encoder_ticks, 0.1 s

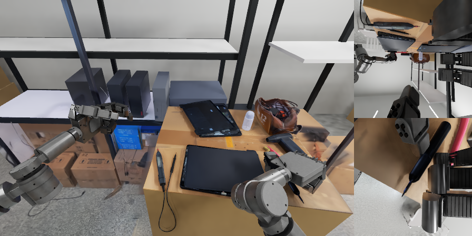R joints -89 111 -143 107 67 109 36, 400 -400 13, -1 -18 -98, 3 98 -18, 0, tips -59 -77 127, -62 -101 125, -33 -84 70, -6 -90 64. L joints -127 -49 -38 107 -165 35 -152, 552 199 186, -18 -97 15, 83 -24 -51, 53, tips -57 80 131, -66 138 125, -45 168 130, -11 105 33. Torso joints 145. Base. Camera 54 1 534, 81 -1 -58, -1 -100 0
1037,3309,417,3268,2806,3286,2457,0,-59,-77,127,-62,-101,125,-33,-84,70,-6,-90,64,598,1486,1612,3261,166,2441,319,53,-57,80,131,-66,138,125,-45,168,130,-11,105,33,145,0,0,2048

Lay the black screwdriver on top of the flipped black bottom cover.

1043,3312,412,3279,2799,3286,2440,0,-60,-77,128,-62,-101,125,-33,-84,70,-6,-90,64,598,1486,1612,3261,166,2441,319,56,-57,80,130,-65,137,125,-45,167,130,-11,105,33,145,0,0,2048
